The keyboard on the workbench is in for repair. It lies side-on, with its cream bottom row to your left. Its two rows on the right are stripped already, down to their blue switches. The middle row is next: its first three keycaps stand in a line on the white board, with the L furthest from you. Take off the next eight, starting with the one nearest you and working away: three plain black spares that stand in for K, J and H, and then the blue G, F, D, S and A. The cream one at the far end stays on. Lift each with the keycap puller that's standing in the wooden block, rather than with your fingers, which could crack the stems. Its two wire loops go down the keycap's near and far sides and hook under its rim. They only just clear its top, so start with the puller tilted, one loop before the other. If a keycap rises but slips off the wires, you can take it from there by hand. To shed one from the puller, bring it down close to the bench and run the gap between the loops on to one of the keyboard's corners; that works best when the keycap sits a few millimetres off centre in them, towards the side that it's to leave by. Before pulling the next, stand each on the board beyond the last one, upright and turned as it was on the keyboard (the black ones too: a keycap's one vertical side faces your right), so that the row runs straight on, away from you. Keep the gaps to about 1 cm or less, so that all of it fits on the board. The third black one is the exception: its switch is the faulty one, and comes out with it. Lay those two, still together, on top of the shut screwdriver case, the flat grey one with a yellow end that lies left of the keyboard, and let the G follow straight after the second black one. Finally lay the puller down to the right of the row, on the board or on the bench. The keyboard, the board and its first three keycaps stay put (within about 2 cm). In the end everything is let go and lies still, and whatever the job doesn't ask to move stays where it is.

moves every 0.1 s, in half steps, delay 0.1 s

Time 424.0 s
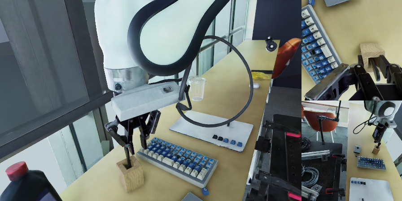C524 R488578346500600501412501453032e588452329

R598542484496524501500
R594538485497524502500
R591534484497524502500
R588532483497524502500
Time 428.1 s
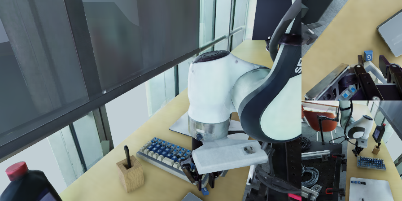C524 R527607340500600500401500485032e591448328

R504498499
R504500499
R504500499
hold
hold
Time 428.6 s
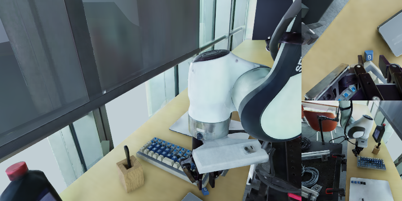C524 R528606340501600500401501485032e591448328

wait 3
R498508501
R499514498
R499516498
R497522499
R494526499
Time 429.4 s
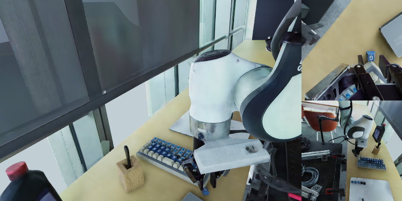C524 R528606340501600500401501485032e591448328

R494530499
R493528500
R490526500
R487522502
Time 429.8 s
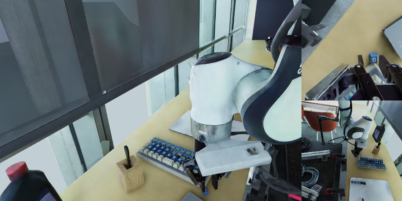C524 R530608340502600500401502485032e591449328

R484520501
R484518501
R484518501
R487516502
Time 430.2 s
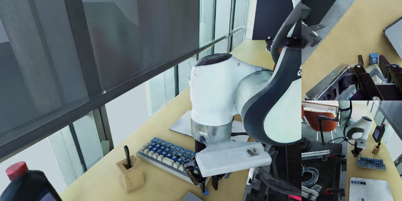C524 R529609340501600500401501485032e590449328

R488514501
R488508501
R493504500
R496498501
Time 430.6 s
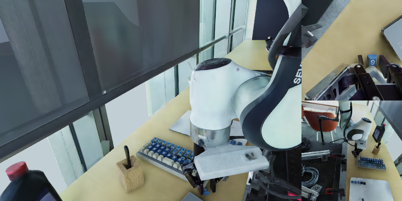C524 R528611340500600500401500485032e589451328

hold
R502496499
R504496499
R504496499
R504496499
R504496499
R504496499
R504496499
R504496499
R504496499
R504496499
R504496499
R504496499
R504498499
R504498499500502500468
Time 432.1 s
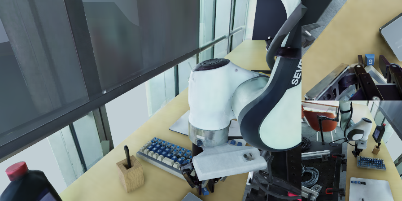C524 R527611340500600500401500485032e589451328

R504498499500502500468
R502498499500502500470
R500500500500500500479
R499500498500500500487
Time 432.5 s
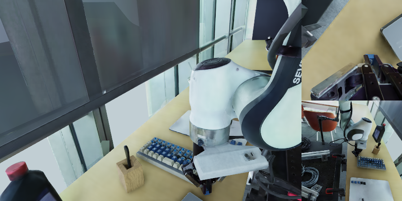C524 R528610340500600500401500485013e589451328

R500500500500500500487
R500502500500500500487
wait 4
R499486498
R499470498
R501446497
R504426495
R512420518499510498490
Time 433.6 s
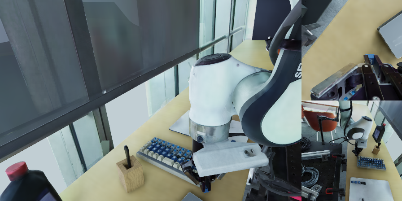C524 R527607340500600500401500485013e591448328

R520424544499518498490
R529448570499526498490
R535472587499530498490
R536490592499532498490
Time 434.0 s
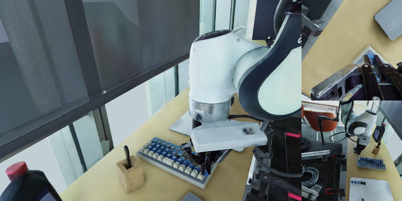C524 R529596348499600501400499496013e597442328

R534500593499534498490
R529504592497534499490
R524504588497532499490
R522504589497532499490
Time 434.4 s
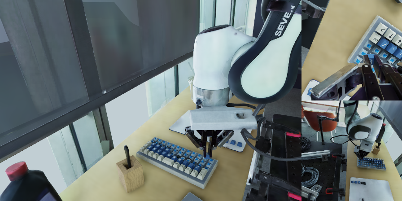C524 R534596361500600501401500511013e599441332

R520506590497532499490
R516506591497532499490
R513508593497534499490
R511510597497534499490
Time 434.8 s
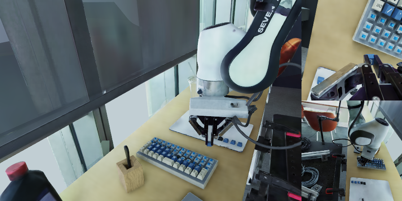C524 R539596374499600501404499527013e601441337

R509514595499532498490
R509516598499532498490
R510518600497532499490
R508518596497532499490
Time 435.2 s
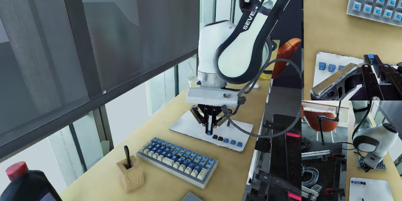C524 R543595389499600501411499545013e602442341

R502518574497522499490
R498530562497518499490
R495538549497516499490
R496544544497514499490
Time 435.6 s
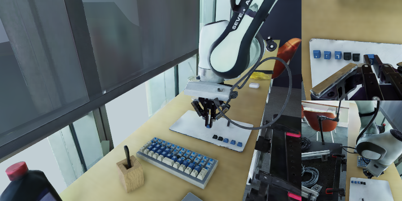C524 R546596398499600501416499555013e601445345

R496544544497512499490
R493538536499510498490
R490536528499506498490
R487534521
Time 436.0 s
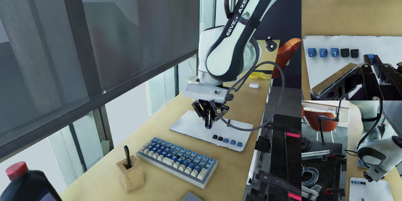C524 R547600401500600501419500559013e600447347

R487536513
R487536513
R487536513
R487538513
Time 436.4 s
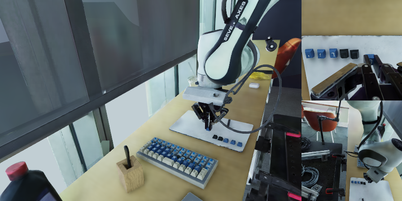C524 R547602402501600500419501559013e598449348

R486532515
R485528513
R483522514
R483518514
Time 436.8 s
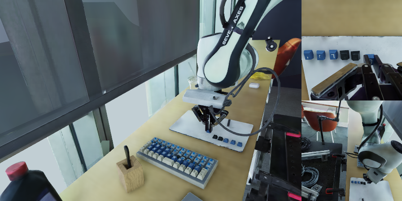C524 R547605402502600500420502559013e597451349

R483516514
R485516513
R486516512
R491514508
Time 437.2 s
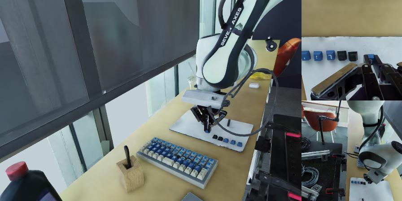C524 R546605403501600500420501560013e597452349

R495510506
R498504501
hold
R501496497
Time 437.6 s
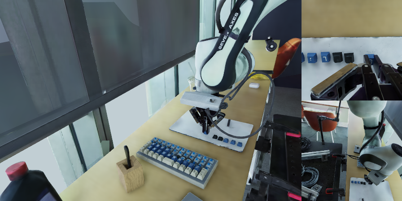C524 R545607404500600500420500560013e596454351

R502494499
R502494499
R502494499
R503494498
R503494498
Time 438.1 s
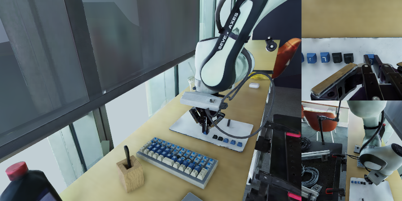C524 R545607404500600500420500559013e596454351

R503494498
R503494498
R503496498
R503496498
R505498497
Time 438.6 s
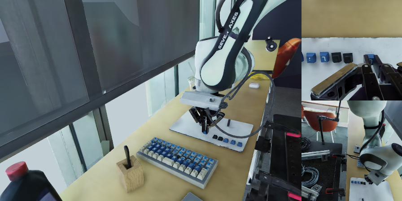C524 R545607404500600500419500559013e596454351

R505498497
R507500495
R505500497
R503500498
hold
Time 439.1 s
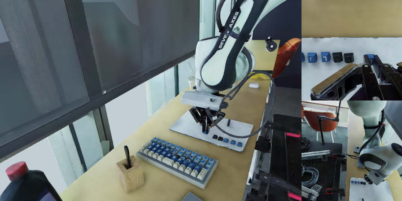C524 R545607403500600500420500559013e596453351

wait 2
R502506499
R503512498
R503512498
R502516499
R498518501
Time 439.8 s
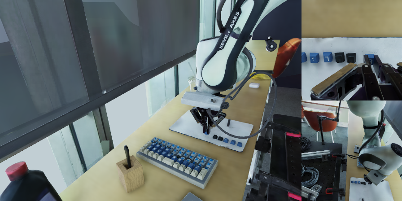C524 R546607403501600500420501559013e596453351

R497516502
R495516503
R493516505
R493516505
R493516505
R493516505
R493514505
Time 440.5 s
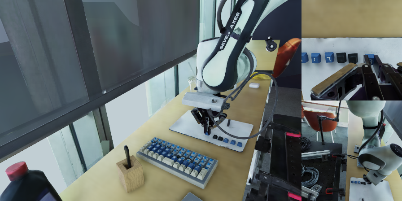C524 R546608403501600499420501559013e596453351

R492512506
R492508506
R492504506
R493500505
